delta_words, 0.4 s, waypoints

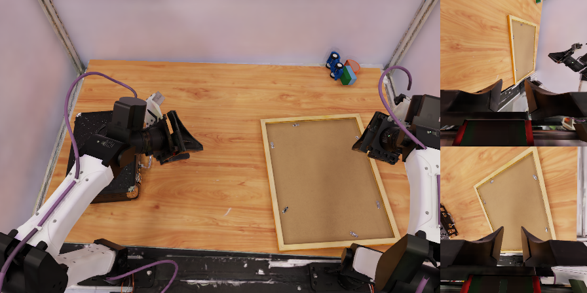R 361 761 448, -10 79 60, 90 33 -27, 43. L -85 731 432, 67 58 46, 67 -74 -5, 55. Camera 950, -1 86 52, 100 2 0

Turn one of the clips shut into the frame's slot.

R left 12 down 8 away 33 tipnear 5 cw 7 tipleft 5 close 9 L left 54 up 17 near 3 tipaway 5 tipright 3 close 5
